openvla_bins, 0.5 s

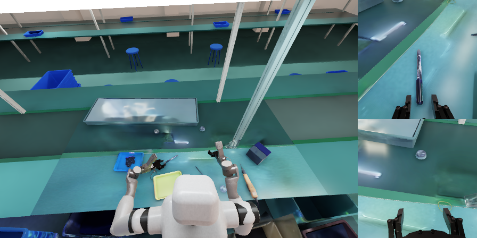R 285 256 1176, -12 -24 96, 98 -19 7, 70. L -134 382 1252, 73 -5 68, 56 61 -56, 35. Camera 1219, -3 -66 -75

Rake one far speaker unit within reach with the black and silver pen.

128 128 128 128 128 128 255 130 130 136 130 129 129 124
